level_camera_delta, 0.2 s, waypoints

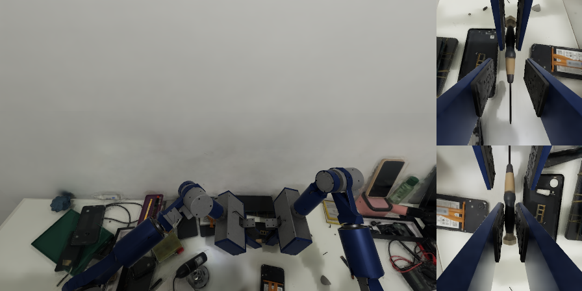R 169 659 302, -25 97 1, 7 1 100, 12. L 122 663 306, 64 77 -4, -6 0 -100, 34. Base. Camera 748, 0 66 75, 100 0 0

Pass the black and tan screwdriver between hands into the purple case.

R500500500500500500488 L507506498500500500493
